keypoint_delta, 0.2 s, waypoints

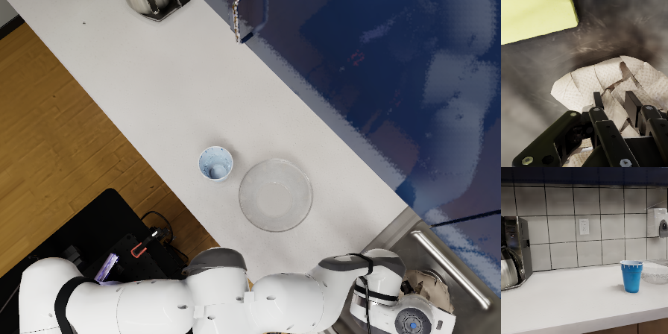R 451 1221 -99, 37 93 5, -36 9 93, 30. Camera 1174, -1 97 23, 100 1 0

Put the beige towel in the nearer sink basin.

R499491500514496461485503538
